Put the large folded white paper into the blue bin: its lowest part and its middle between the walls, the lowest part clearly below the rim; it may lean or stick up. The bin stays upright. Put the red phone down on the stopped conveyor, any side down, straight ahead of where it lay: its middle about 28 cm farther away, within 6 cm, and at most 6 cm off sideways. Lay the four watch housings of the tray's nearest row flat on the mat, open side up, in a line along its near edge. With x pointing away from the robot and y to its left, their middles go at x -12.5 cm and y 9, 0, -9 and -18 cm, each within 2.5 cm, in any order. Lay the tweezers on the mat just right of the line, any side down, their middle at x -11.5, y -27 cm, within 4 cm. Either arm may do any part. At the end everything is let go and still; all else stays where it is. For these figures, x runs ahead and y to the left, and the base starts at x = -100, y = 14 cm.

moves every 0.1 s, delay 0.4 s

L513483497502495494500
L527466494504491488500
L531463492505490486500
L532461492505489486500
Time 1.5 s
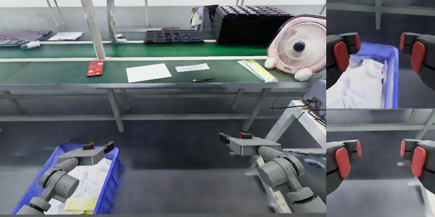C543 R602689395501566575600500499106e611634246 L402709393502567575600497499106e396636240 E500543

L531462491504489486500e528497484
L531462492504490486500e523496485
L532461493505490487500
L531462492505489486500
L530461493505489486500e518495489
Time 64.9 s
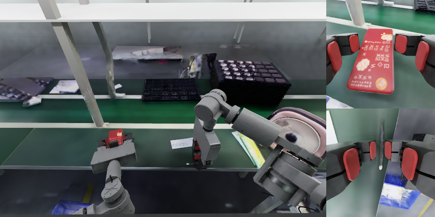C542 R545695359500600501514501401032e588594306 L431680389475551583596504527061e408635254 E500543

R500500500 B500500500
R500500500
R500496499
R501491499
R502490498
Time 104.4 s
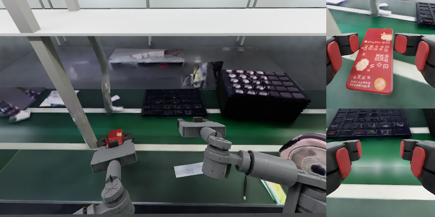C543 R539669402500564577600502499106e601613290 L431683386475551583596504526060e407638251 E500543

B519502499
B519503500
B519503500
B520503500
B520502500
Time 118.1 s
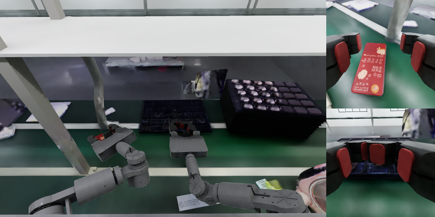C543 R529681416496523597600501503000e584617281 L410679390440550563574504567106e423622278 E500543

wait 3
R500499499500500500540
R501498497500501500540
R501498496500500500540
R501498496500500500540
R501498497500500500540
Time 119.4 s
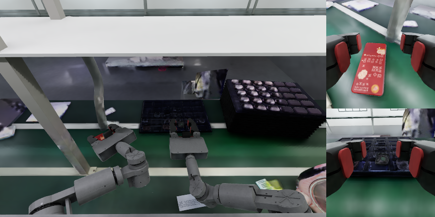C543 R529681414496524597600502503092e586618281 L410679390440550563574504567106e423622278 E500543

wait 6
Re498508487
Re495515475
R497498499e491515471
R501503499e487514468
R499513493498499498500e481514465
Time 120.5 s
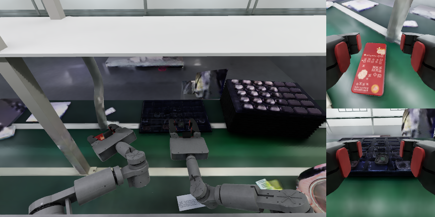C543 R530680414497523597600502503106e586619280 L410679390440550563574504567106e423622278 E500543

R498525486496499496500e476513461
R495535481494498496500e470512457
R496541479493498495500e484508474
R493547476492498495500e478508468
R492547476492497495500e491504484
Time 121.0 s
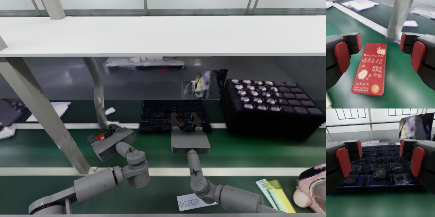C543 R532670419499518598600505501106e584624271 L411679390441550563574504567106e423622278 E500543

R492550475492497496500e487505478
R492548476492498496500e495503488
R491550474492497495500e486504480
R496548476492498495500e496505486
R492549474492497495500e487505478
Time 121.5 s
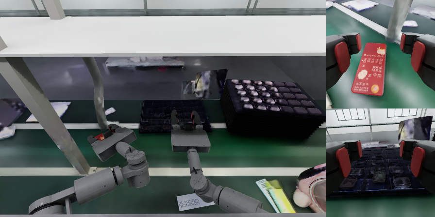C543 R532668420498517598600505501106e581626266 L410679390440550563574504567106e423622278 E500543

R494548476492497496500e496504487
R491550474492497495500e488505479
R496549477492498495500e494503488
R491550474492497495500e487504480
R493549476492498495500e495504487
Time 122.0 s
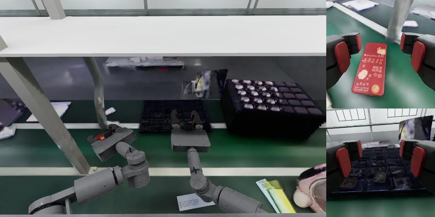C543 R532668420499517599600505501106e580626266 L411679390441550563574504567106e423622278 E500543

R491550474492497495500e487505479
R493548476492497496500e497505487
R489549474492497495500e488506479
R496549476492498495500e496504487
R489550473492497495500e488505479
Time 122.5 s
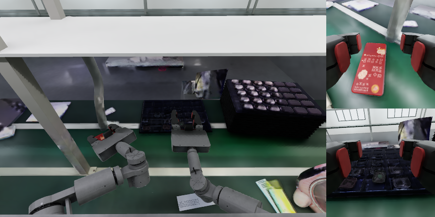C543 R532669420499517599600505501106e580625267 L410679390440550563574504567106e423622278 E500543

R494548476492498496500e496504486
R489550474491497496500e488505479
R496550476491498496500e497505486
R490549474492497495500e488505479
R495548477492497495500e496504487
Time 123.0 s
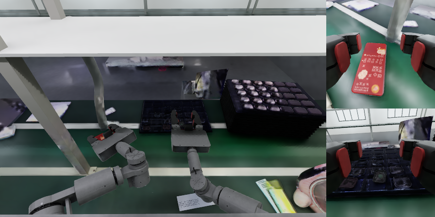C543 R532668420499517599600505500106e580625266 L411679390441550563574504567106e423622278 E500543

R488550474492496495500e488505479
R493547476492498495500e495503488
R491550474492498495500e487504480
R496548477492498496500e496504487
R490549474492497496500e489506478
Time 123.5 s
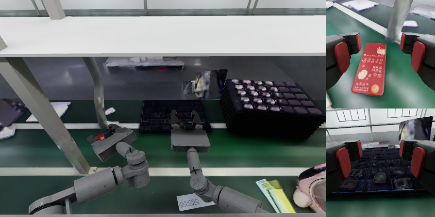C543 R532668420498517599600505501106e581625267 L410679390440550563574504567106e423622278 E500543

R495548476492498495500e496505486
R491550474492497495500e488506479
R494548477492497496500e496505486
R489549474492497495500e488506479
R493548476492498495500e496504488
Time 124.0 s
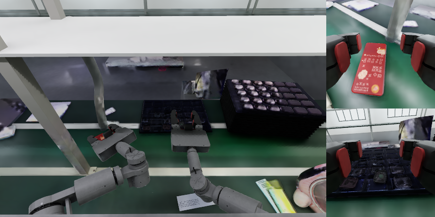C543 R532668420499517599600505500106e580625266 L411679390441550563574504567106e423622278 E500543

R492551474491497495500e489505479
R495548476492497496500e497505486
R490549474492497495500e488505479
R493547477492498495500e494503488
R489549474492497495500e487505480
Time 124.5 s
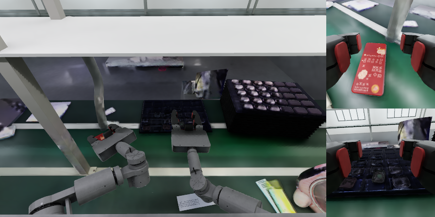C543 R532669420499518598600505501106e580625267 L410679390440550563574504567106e423622278 E500543

R493548476492497496500e496504487
R497533483495498497500e492504485
R506518493497501498500e499501497
R503510495e495501494
R504508497e503500500
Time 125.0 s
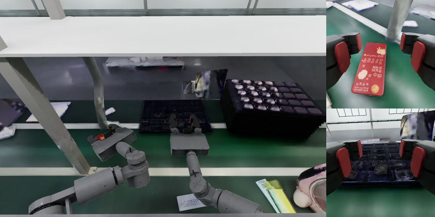C543 R529676416497521598600503503106e579626264 L411679390441550563574504567106e423622278 E500543

R502502498e497501495
R502501499e502500501
R505501501e497501496
R506502501e503500502
R504500500e498501496
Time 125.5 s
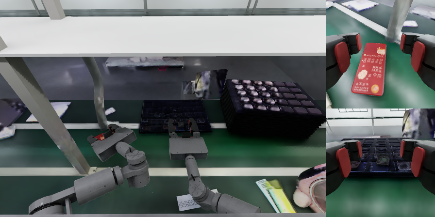C543 R528680414496524597600501503106e579626263 L410679390440550563574504567106e423622278 E500543

R504503500e504500502
R503499501e498501497
R505503500e504500502
R504502499e498501496
R506503500e504500502
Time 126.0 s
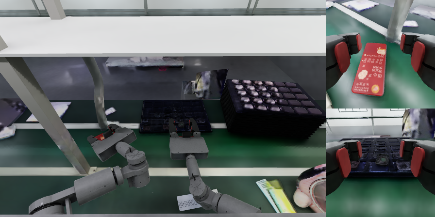C543 R529680413497523597600501503106e578626262 L411679390441550563574504567106e423622278 E500543

R499498501
R507504500
R504501500
R502501500
hold
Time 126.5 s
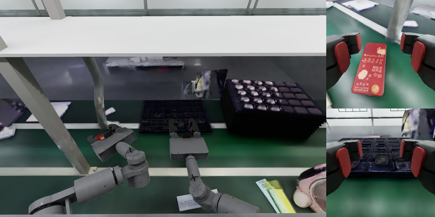C543 R528680413496524597600501504106e579626263 L411679390441550563574504567106e423622278 E500543

hold
hold
hold
hold
hold
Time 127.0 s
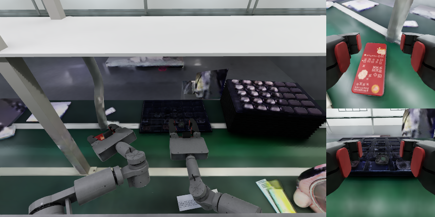C543 R529681414497524597600501503106e579626264 L410679390440550563574504567106e423622278 E500543

L503499503501501500500e499501499
L511497511504505501500e498504495
L523496519507510503500e497508489
L537494525510515504500e496511484
L553494525511520504500e494513480
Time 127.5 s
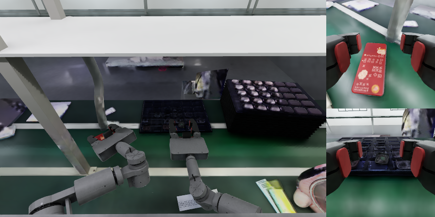C543 R529681413497524597600501503106e580626264 L411679390441550563574504567106e423622278 E500543

L569497518510524504500e493515477
L582501507509526504500e494514476
L588507495507527504500e495512477
L588512484505526504500e495510478
L579514477503523504500e497508481
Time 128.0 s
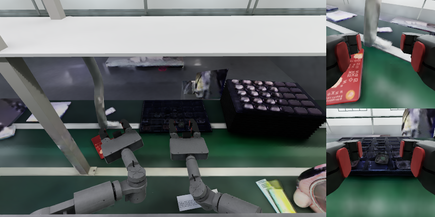C543 R529681413497524597600501503106e580626264 L434676402461534586591500541106e421627270 E500543

L563514477502518503500e498505485
L538510484501510501500e500503491
L514503493500504500500e500501497
L502500499
hold
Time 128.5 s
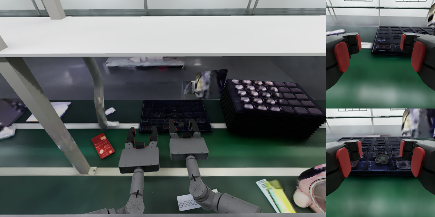C543 R529681413497524597600501503106e580626264 L474681396497525597600504502106e419632260 E500543

hold
hold
B505503499
B509504499
B514506499
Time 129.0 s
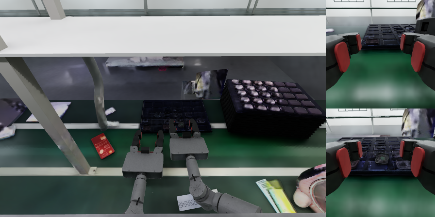C543 R529681413497524597600501503106e579626264 L480684393504524597600504495106e418633258 E500543

B516507499
B517508499
B517508499
B517508499
B517507498
B517507499
B517507499
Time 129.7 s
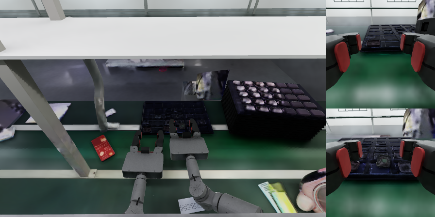C543 R527681412498524597600501501106e575627262 L477684392505524597600504494106e414634258 E500543

B518508499
B518508499
B518508499
B513506499
B508504499
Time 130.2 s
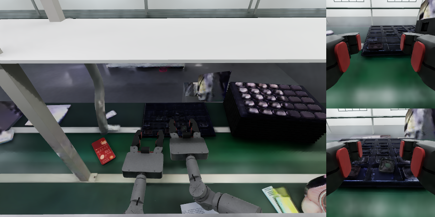C543 R529682416498524597600501502106e577627265 L479684396505524597600504494106e416634261 E500543

hold
hold
hold
hold
R501497500e502500500
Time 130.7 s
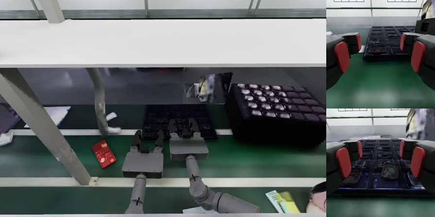C543 R529682412497524597600501503106e579628262 L480685391504524597600504495106e418634256 E500543

R504491500502501501500e504500501
R507485498503503502500e506500504
R508484494503504502500e509500505
R506490488502503501500e510500504
R506501482500503500500e511501503
R507512477e511501503
R507519475497502499500e511501502
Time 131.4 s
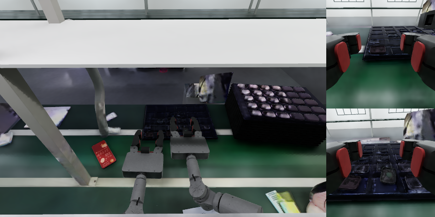C543 R531676411500520598600503500106e582628263 L480685391504524597600504495106e418634256 E500543

R505519477496501498500e508501501
R505515485497501499500e506501500
R502506494e501500500
hold
hold
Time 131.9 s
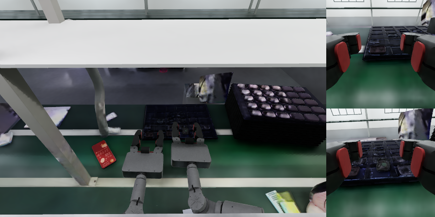C543 R534682400504523597600502496106e586628264 L480685391504524597600504495106e418634256 E500543

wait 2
R501503502500500499486
R502506504500501499486
R500504503
R500504503500501500493
R500504504501501500482
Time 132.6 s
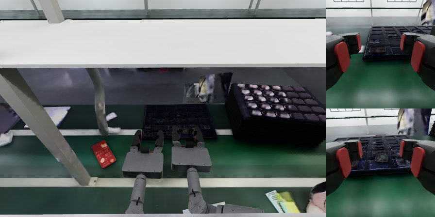C543 R535684398504524597600501495089e586628264 L480685391504524597600504495106e418634256 E500543

R500504504
R499502502500500500513
R499502501500500500484
R500503502500501500490
R500503502500501500512e495496506
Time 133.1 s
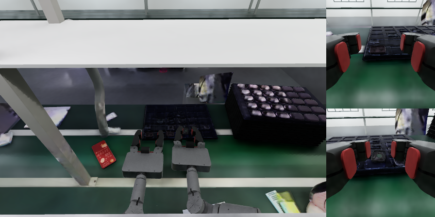C543 R537687400507523597600501493079e582627265 L480685391504524597600504495106e418634256 E500543

R499503502e496496506
R502503502500501500506
R500502501500500500507
R499503500e500499501
R500504500
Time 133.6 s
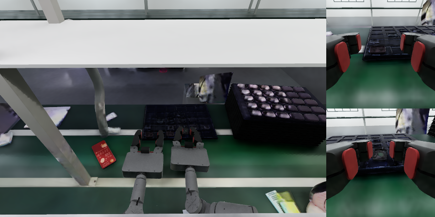C543 R535688401507523597600501493056e579626266 L480685391504524597600504495106e418634256 E500543

R500504500500500500509
R500503500
R499504500
R499504500499500501508
R500504500e499499501
